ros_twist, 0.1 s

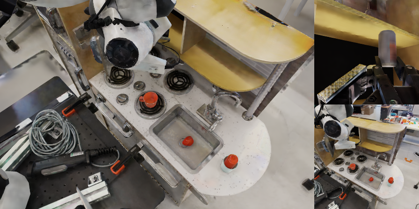R 633 128 328, 64 53 -56, -64 77 -1, 27. Camera 242 -355 897, 33 38 -87, 76 -65 0

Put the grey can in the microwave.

twist: {linear: {x: 0.070, y: 0.039, z: -0.018}, angular: {x: -0.02, y: 0.00, z: 0.02}}
gripper: {position: 0.000}
